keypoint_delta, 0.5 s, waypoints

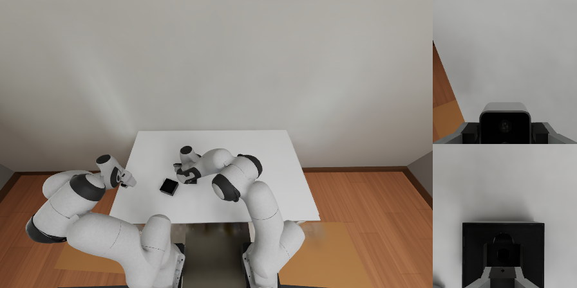R -155 1085 595, 0 100 0, 100 0 -3, 0. L -571 1051 502, 0 100 0, 94 0 -34, 42. Camera 1154, 2 78 62, 100 -2 0

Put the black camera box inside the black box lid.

R500515500500500500500500500 L500500500496500502504500499
